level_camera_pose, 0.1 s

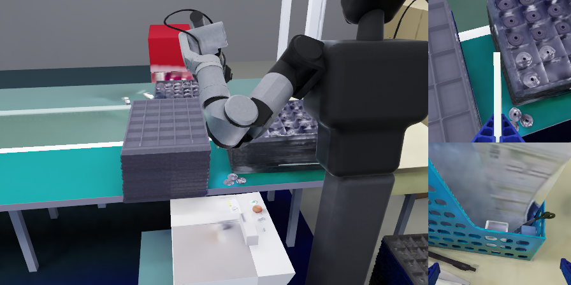R 709 578 1486, -28 58 76, 93 -4 38, 103. L 8 420 1150, 15 69 71, 98 -4 -17, 5. Camera 813, 0 48 88, 100 0 0
R677645621472558576593496538103 L502605538515569571598496483005

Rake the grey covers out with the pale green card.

L499599542513559580599490491000
